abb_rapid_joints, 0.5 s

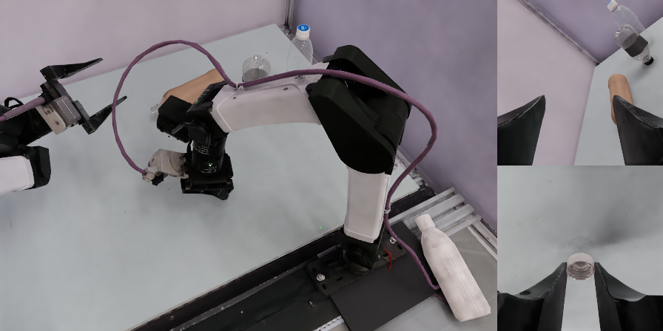R joints 36 102 68 -49 -8 -38, 253 -117 44, 3 18 -98, 97 -26 -2, 28. L joints -16 123 73 79 67 23, 452 14 239, 7 -98 20, -63 -20 -75, 73. Camera -119 -2 700, 50 -25 -83, -44 -90 0
T_ROB_R: MoveAbsJ [36.4,102.4,68.3,-48.9,-7.8,-37.8], vmax, fine, tool0;
T_ROB_R: g_MoveTo 28.3;
T_ROB_L: MoveAbsJ [-16.1,123.2,72.6,79.0,66.7,23.1], vmax, fine, tool0;
T_ROB_L: g_MoveTo 73.0;

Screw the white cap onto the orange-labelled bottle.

T_ROB_R: MoveAbsJ [15.1,106.0,93.5,-56.0,-42.6,-20.9], vmax, fine, tool0;
T_ROB_R: g_MoveTo 0.0;
T_ROB_L: g_MoveTo 73.8;
